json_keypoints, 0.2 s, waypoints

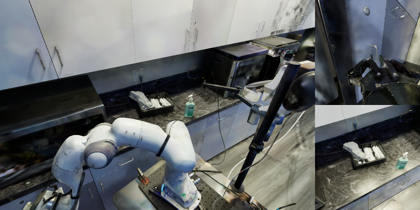R 463 546 75, 79 -18 -59, -58 11 -81, 30. Camera -302 401 1071, 61 -55 -57, -66 -75 1
{"arm": {"points": [368.6, 568.3, 145.1, 477.6, 543.4, 94.9, 448.9, 549.1, 54.5]}}

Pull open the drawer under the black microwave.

{"arm": {"points": [371.4, 570.8, 143.9, 470.4, 549.7, 78.6, 458.4, 552.2, 62.6]}}
